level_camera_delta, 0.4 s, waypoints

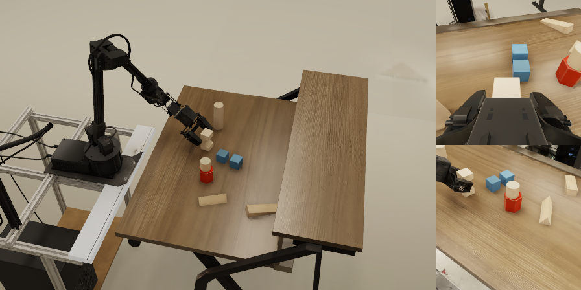R -45 1010 1057, 74 54 -40, -48 0 -88, 50. Camera 1057, 0 70 71, 100 0 0

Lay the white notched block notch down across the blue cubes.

R506498498500501498467
